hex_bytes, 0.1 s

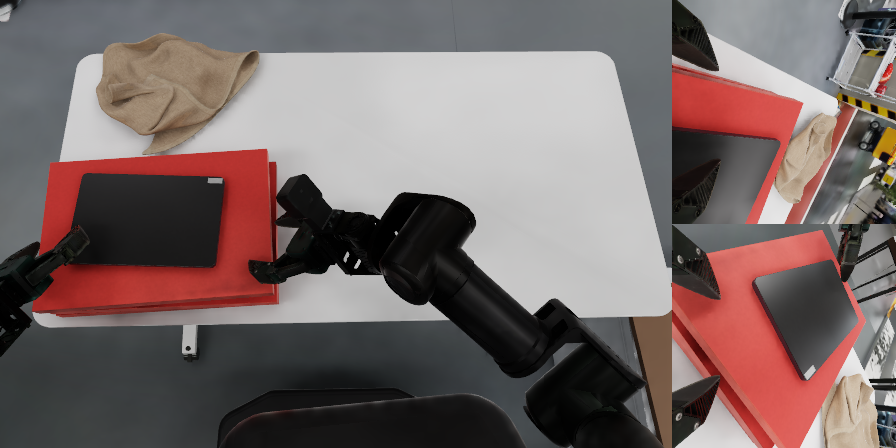R -118 801 240, -71 67 21, 45 21 87, 86. L -456 798 260, 8 61 79, 91 -38 19, 96. Camera 884, 2 95 33, 100 -2 0

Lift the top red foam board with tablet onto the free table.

8057F27F78287CC83B1C68018167F9800800800000
